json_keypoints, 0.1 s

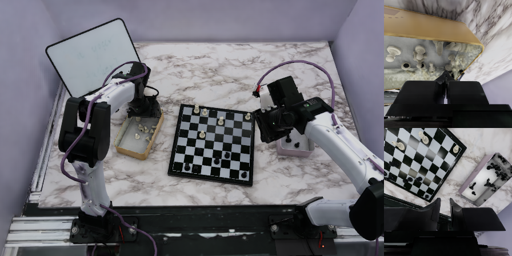R 252 -201 138, 38 18 -91, 44 -90 0, 28. L 389 155 35, 16 -14 -98, 98 -12 18, 0. Camera -169 45 953, 48 -1 -88, -2 -100 1
{"right": {"points": [206.8, -223.2, 246.5, 241.7, -179.8, 137.5, 262.7, -222.5, 137.6]}, "left": {"points": [369.7, 171.5, 152.0, 398.6, 153.3, 36.5, 379.0, 155.8, 33.0]}}

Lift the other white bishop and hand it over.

{"right": {"points": [206.9, -223.2, 246.5, 242.0, -180.2, 137.6, 262.7, -222.2, 137.7]}, "left": {"points": [365.9, 176.7, 148.7, 393.8, 160.8, 32.6, 374.2, 162.9, 29.3]}}
